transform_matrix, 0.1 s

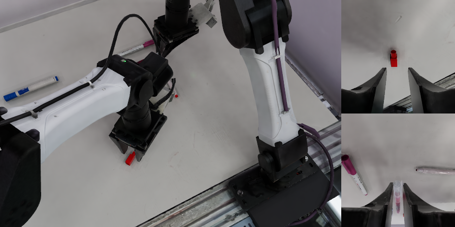R 419 -238 52, -3 7 -100, -100 -6 3, 14. L 194 -50 45, 3 -2 -100, -83 -56 -1, 34. Camera -110 6 718, 45 -23 -86, -46 -89 0
right matrix: 0.054 -0.998 -0.031 0.419 -0.996 -0.056 0.071 -0.238 -0.072 0.027 -0.997 0.052; gripper: 0.014
left matrix: 0.557 -0.830 0.028 0.194 -0.830 -0.558 -0.021 -0.050 0.033 -0.012 -0.999 0.045; gripper: 0.034

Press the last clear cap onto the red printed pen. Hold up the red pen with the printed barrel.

right matrix: 0.012 -1.000 -0.003 0.431 -1.000 -0.012 0.022 -0.255 -0.022 0.002 -1.000 0.033; gripper: 0.000
left matrix: 0.564 -0.826 0.005 0.194 -0.826 -0.564 0.007 -0.042 -0.003 -0.008 -1.000 0.040; gripper: 0.033
